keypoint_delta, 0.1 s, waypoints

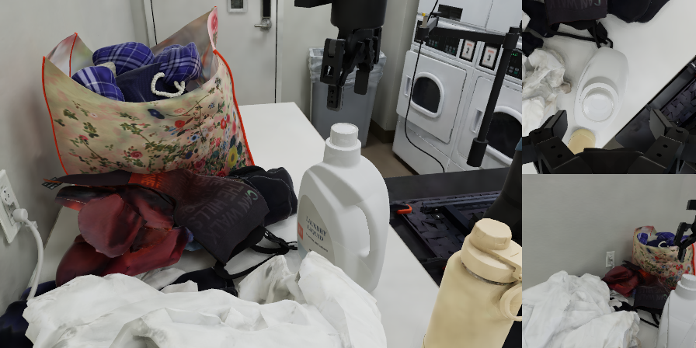R 136 205 598, 0 100 1, 60 0 80, 84. Camera 551, 0 50 87, 100 0 0

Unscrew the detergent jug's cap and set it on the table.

R498514493514501520486499484
